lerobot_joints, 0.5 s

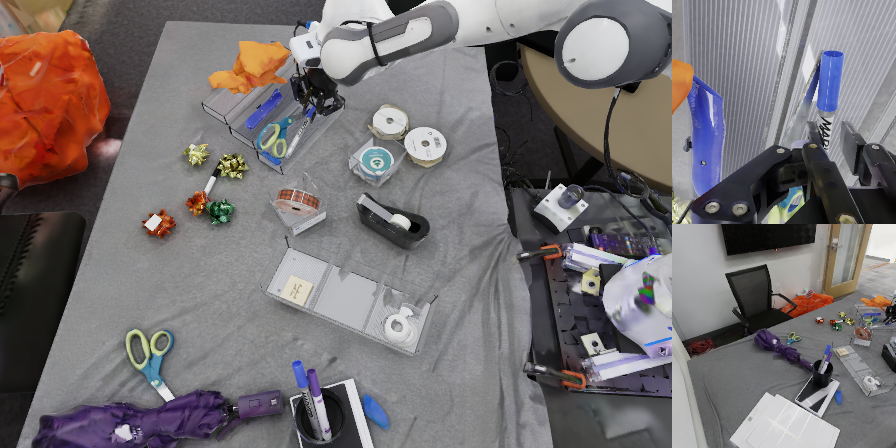R joints -51 62 20 -71 0 141 -114, 663 -437 46, 31 10 -94, -90 35 -26, 22. Camera 555 261 852, 3 -45 -89, -100 -6 0
{"j1.pos": -50.5, "j2.pos": 61.7, "j3.pos": 19.6, "j4.pos": -71.3, "j5.pos": -0.2, "j6.pos": 141.4, "j7.pos": -114.4, "grip.pos": 24}

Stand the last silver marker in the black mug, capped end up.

{"j1.pos": -50.1, "j2.pos": 62.8, "j3.pos": 19.6, "j4.pos": -69.7, "j5.pos": -0.2, "j6.pos": 140.9, "j7.pos": -115.7, "grip.pos": 25}
